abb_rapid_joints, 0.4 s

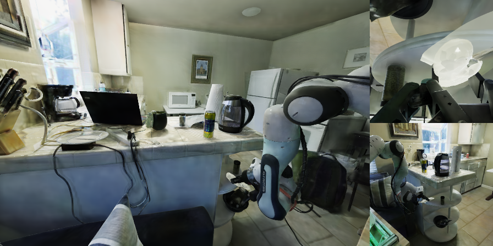R joints 20 61 -14 -131 12 232 15, 578 -16 -253, 70 -16 -70, 18 98 -4, 45. Camera 134 617 293, 82 -49 -28, -50 -86 4
MoveAbsJ [20.1,60.6,-14.1,-131.1,12.4,232.1,15.2], vmax, fine, tool0;
g_MoveTo 44.6;

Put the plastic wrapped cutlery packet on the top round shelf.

MoveAbsJ [17.8,68.9,-15.1,-115.4,11.8,228.5,17.4], vmax, fine, tool0;
g_MoveTo 4.7;
